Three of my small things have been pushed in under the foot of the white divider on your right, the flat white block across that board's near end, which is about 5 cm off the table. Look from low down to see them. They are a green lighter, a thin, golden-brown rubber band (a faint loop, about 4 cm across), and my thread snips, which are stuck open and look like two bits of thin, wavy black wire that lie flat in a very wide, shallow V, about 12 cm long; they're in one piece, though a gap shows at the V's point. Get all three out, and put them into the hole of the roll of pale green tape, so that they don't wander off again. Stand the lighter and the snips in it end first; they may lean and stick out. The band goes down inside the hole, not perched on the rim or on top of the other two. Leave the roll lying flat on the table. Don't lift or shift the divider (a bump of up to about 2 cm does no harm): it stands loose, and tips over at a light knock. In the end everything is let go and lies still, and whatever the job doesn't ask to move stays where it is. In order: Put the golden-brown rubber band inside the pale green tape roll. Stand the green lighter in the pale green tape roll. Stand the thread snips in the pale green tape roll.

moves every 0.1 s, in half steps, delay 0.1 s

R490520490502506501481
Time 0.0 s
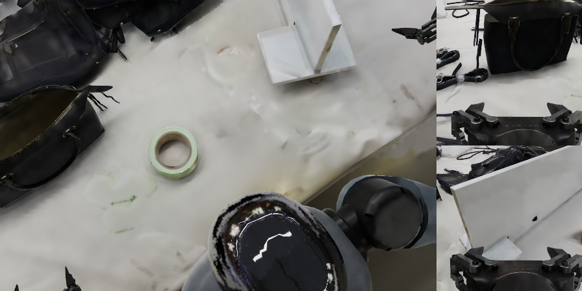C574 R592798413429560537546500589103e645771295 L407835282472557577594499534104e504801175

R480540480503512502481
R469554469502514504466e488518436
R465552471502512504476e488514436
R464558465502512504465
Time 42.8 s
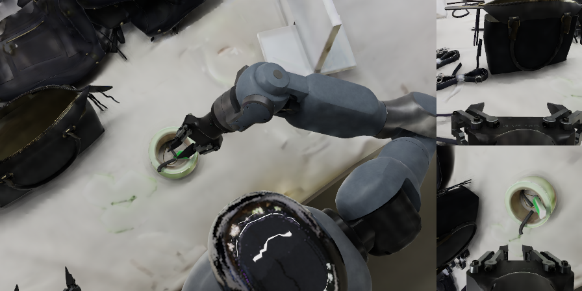C574 R475824342441579482577548457023e601802348 L407835282472557577594499534104e504801175

hold
hold
hold
hold
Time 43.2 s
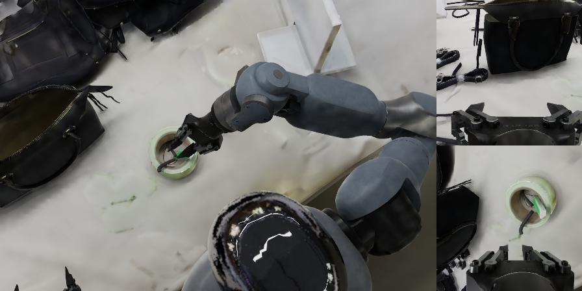C574 R475824342441579482577548457023e601802348 L407835282472557577594499534104e504801175

hold
hold
hold
hold
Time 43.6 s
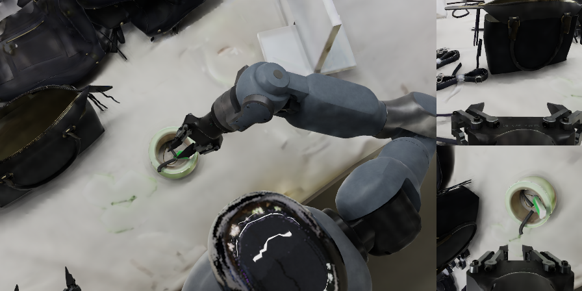C574 R475824342441579482577548457023e601802348 L407835282472557577594499534104e504801175

done
